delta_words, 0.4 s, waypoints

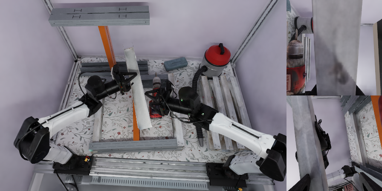R 23 658 348, -88 28 38, 24 96 -16, 82. L -44 630 450, 89 -6 45, -7 -100 1, 33. Camera 955, -1 87 49, 100 1 0

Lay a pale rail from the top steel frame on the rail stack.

R left 4 up 38 near 6 tipaway 10 ccw 2 tipleft 4 open 1 L right 2 up 10 away 4 tipaway 2 tipright 3 close 23
